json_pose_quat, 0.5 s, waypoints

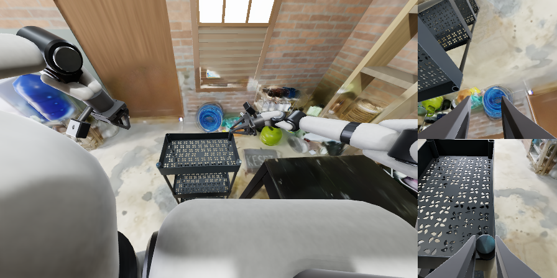R 497 -57 929, -9 91 -40, 100 10 1, 19. L 404 356 1032, 19 -7 -98, 36 93 0, 31. Base. Camera 64 61 1326, 69 -1 -73, 0 -100 2
{"right": {"position": [0.497, -0.057, 0.929], "rotation": [0.405, -0.559, -0.621, -0.371], "gripper": 0.019}, "left": {"position": [0.404, 0.356, 1.032], "rotation": [0.102, 0.184, 0.977, -0.019], "gripper": 0.031}, "base": [0.000, 0.000, 0.000]}

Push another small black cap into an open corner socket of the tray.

{"right": {"position": [0.499, -0.059, 0.925], "rotation": [0.404, -0.566, -0.618, -0.367], "gripper": 0.000}, "left": {"position": [0.404, 0.356, 1.033], "rotation": [0.106, 0.183, 0.977, -0.018], "gripper": 0.032}, "base": [0.000, 0.000, -0.001]}
